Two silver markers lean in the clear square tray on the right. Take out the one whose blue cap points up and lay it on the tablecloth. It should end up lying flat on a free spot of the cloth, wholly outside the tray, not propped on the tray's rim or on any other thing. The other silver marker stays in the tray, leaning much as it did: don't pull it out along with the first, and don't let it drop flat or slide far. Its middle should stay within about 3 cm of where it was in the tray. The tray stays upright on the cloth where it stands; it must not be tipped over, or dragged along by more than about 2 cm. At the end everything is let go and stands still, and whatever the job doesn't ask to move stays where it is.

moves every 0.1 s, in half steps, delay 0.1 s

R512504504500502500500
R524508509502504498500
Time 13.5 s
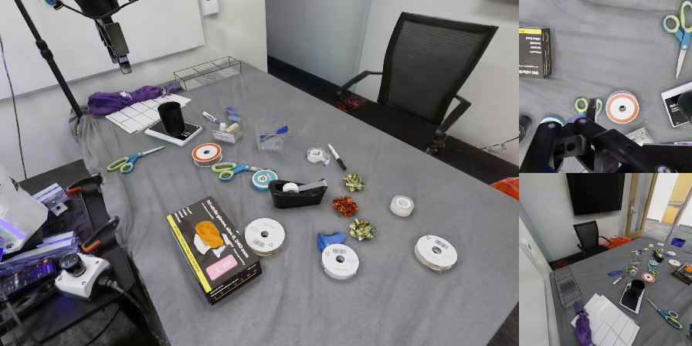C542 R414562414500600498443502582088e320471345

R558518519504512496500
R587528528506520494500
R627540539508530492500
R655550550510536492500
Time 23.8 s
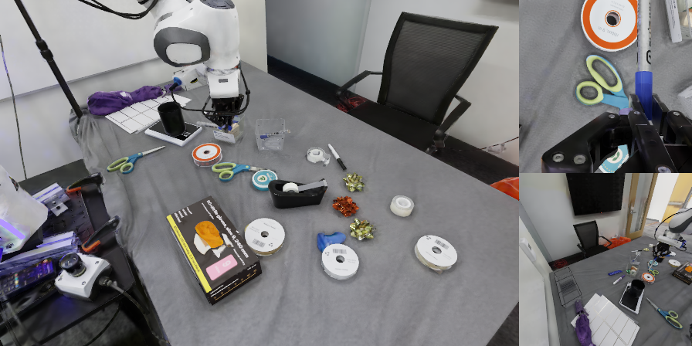C542 R464614425490597521563490577015e382481376

R307554437507496530490
R327580444505496530490
R347602450505496528490
R389620461504496520490
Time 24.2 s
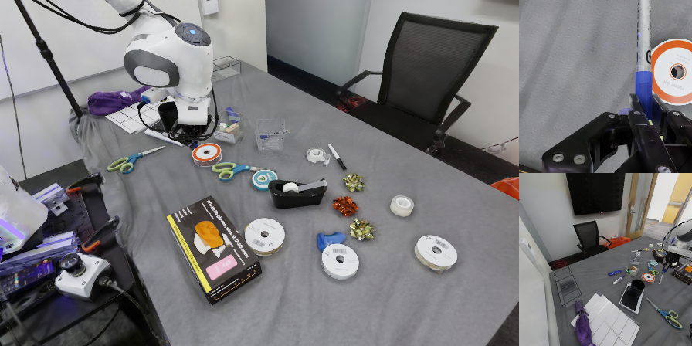C542 R439624418474593524561497579015e378479374

R427634472502498510490
R464620481
R482602488
R494572492
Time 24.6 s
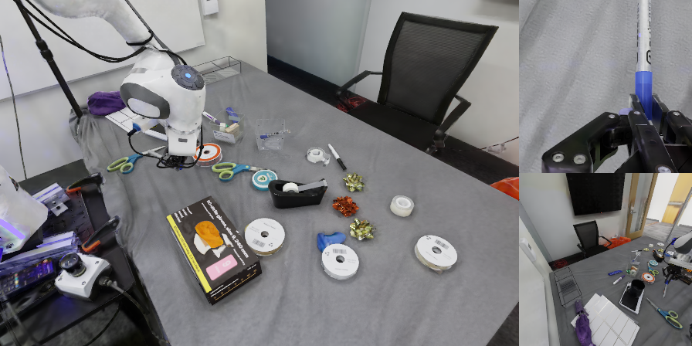C542 R427641415466591525560501580015e386484376

R504548494
R508526496
R508512494
R506504494
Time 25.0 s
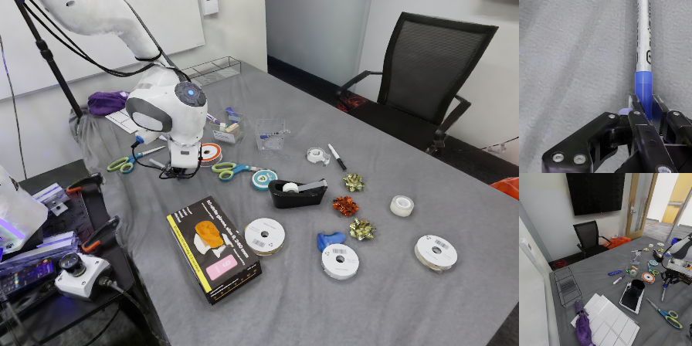C542 R426648414465591524559501580015e392489377

R504502492
R500502492
R496502492
R492502494
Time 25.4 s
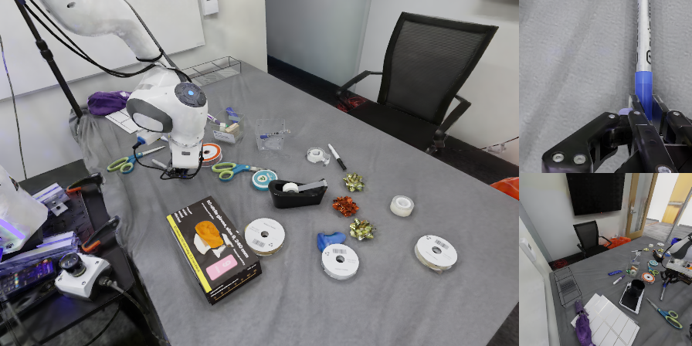C542 R428648414467591525560500580015e392489377

R492500496
R494498498
R498496500
R500496500
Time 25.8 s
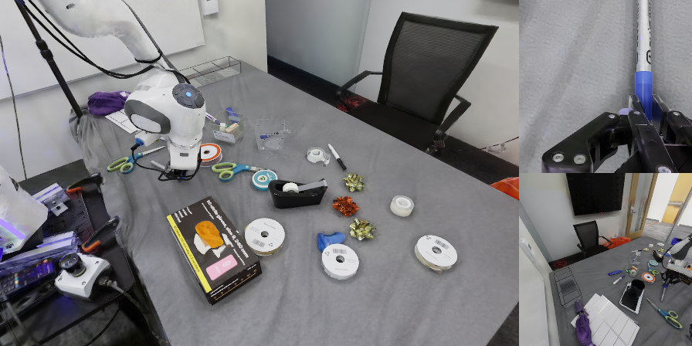C542 R427649414467591525560500580015e392489377

R500496500
R500496500
R500496500
R500496500
R500496500
R500496500
R500496500
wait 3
R498500500500500502521
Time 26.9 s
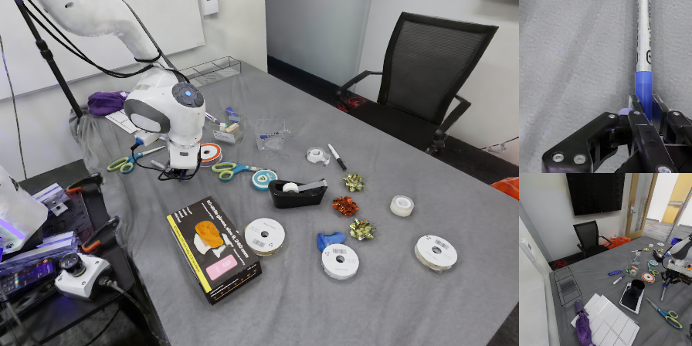C542 R427649414468591525560500580015e392489377

R498500500500500502521
R502492498500500500535
R504484496500500500526
R508454492500500502540
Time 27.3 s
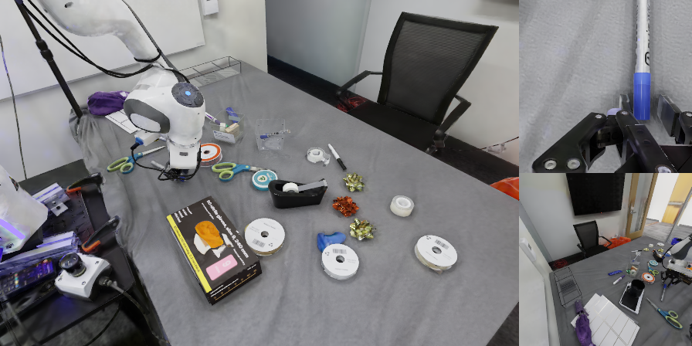C542 R427648414468591525560500580038e391488377

R512426488500500502531
R510394486500500502536
R508370482498500502527
R500384482496500502518
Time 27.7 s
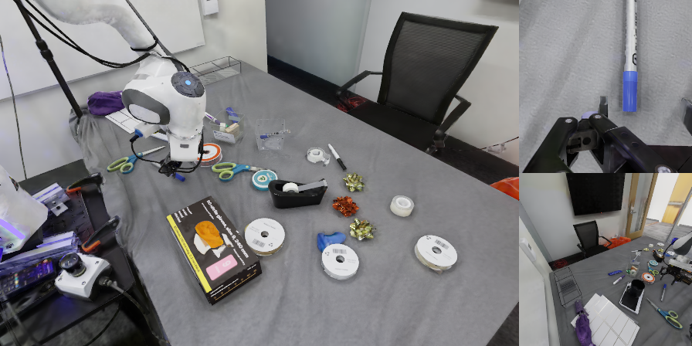C542 R429640414468591527560497580075e386484375

R494406482494502502509
R490444482492502504500
R488476482492500504500
R490496484492500506500
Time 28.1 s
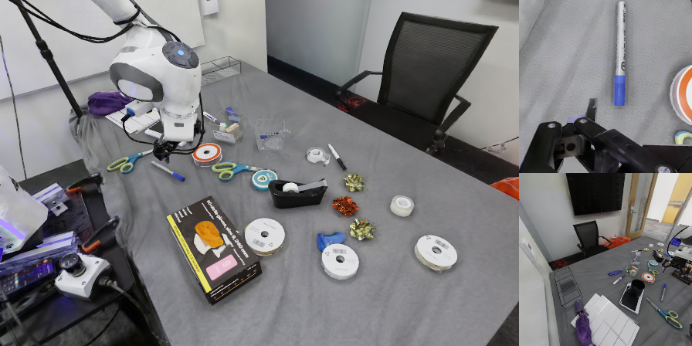C542 R430625414469591528561496579088e376477372

R494504484492500506500
R496506486492500506500
R498504486492500504500
R500504492494500504500
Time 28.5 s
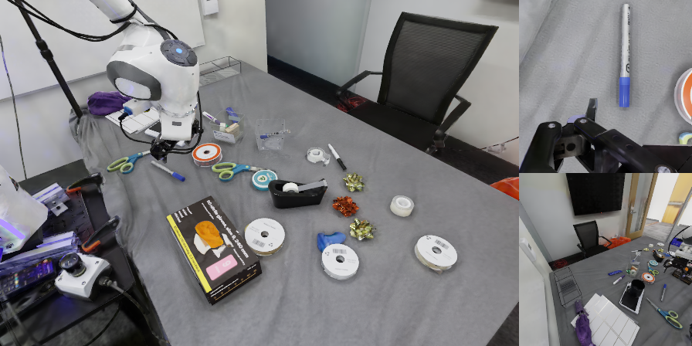C542 R429625413468591527560498580088e375476371

R502502498
R504502502
R506502504
R506502504
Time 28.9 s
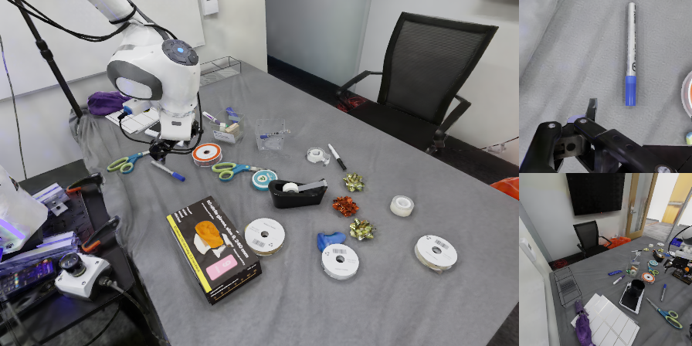C542 R428625412467591524561500580088e375476371

R506504502
R504504500
R502506500
R500504500
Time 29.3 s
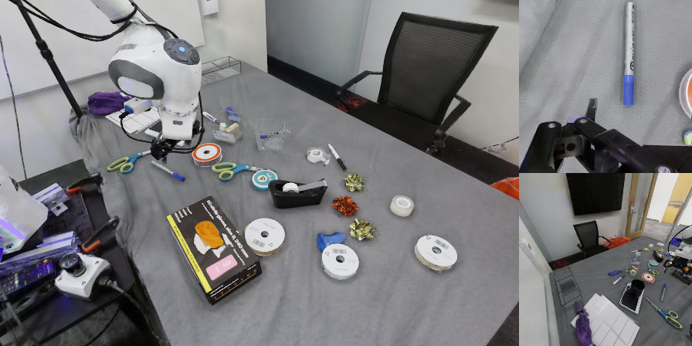C542 R429625412467591525561500580088e375476372

hold
hold
hold
hold
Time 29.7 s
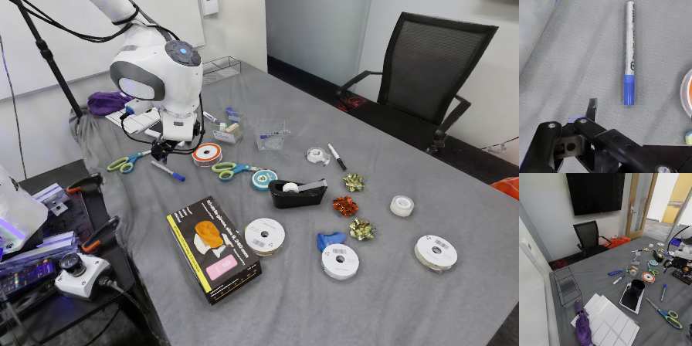C542 R429626412467591524561501579088e376477372

hold
hold
hold
hold
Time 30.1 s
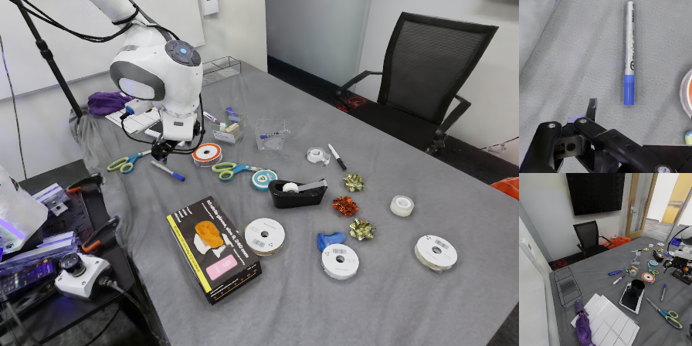C542 R429626412467591524561501579088e376477372

hold
hold
hold
hold
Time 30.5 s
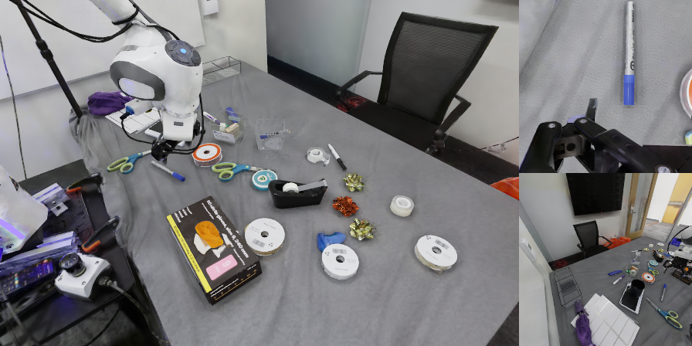C542 R429626412467591524561501580088e376477372

hold
hold
hold
hold
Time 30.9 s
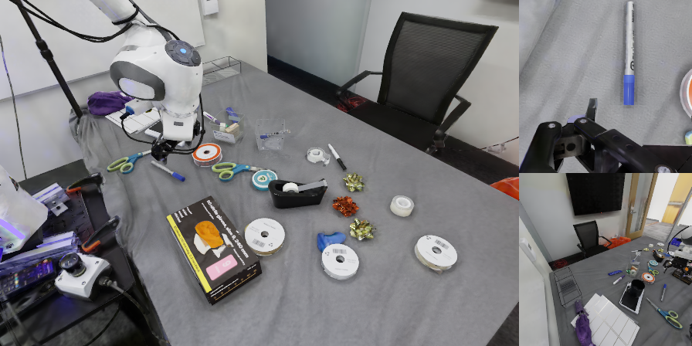C542 R429626412467591524561501580088e376477372

done
